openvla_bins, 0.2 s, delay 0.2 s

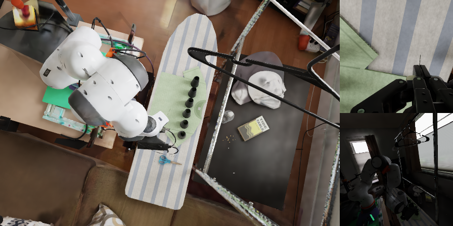R -87 96 1233, 1 15 99, -100 -8 2, 1. Camera 1425, 0 -16 -99

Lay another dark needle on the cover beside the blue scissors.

127 144 125 127 128 133 0
